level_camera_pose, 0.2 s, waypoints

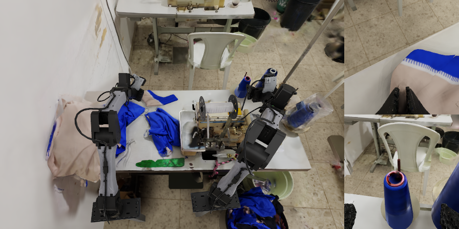R 399 736 611, -16 31 94, 99 2 16, 81. L -195 899 698, 35 74 57, 87 -3 -49, 9. Camera 946, -1 85 52, 100 2 0
R600684403484531594599502516081 L451725425535574557587497451009

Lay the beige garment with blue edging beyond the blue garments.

R599684404482528594598502518080 L451729426534575557587499450000
